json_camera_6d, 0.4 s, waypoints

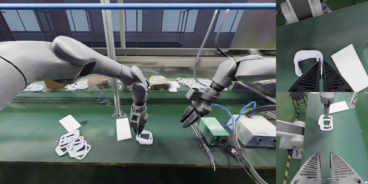R 259 174 627, -41 79 46, -1 -50 86, 32. L -2 260 708, -4 85 53, -95 -19 23, 6. Base. Camera 627, 0 -86 -51
{"right": {"position": [0.259, 0.174, 0.627], "rotation": [-0.912, -0.351, -0.211, -0.007, -0.502, 0.865], "gripper": 0.032}, "left": {"position": [-0.002, 0.260, 0.708], "rotation": [-0.298, 0.491, -0.818, -0.954, -0.191, 0.233], "gripper": 0.006}, "base": [0.000, 0.000, 0.000]}

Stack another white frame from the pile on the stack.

{"right": {"position": [0.259, 0.173, 0.627], "rotation": [-0.915, -0.344, -0.210, -0.009, -0.503, 0.864], "gripper": 0.033}, "left": {"position": [0.002, 0.263, 0.712], "rotation": [-0.065, 0.523, -0.850, -0.997, -0.062, 0.037], "gripper": 0.000}, "base": [0.000, 0.000, 0.000]}
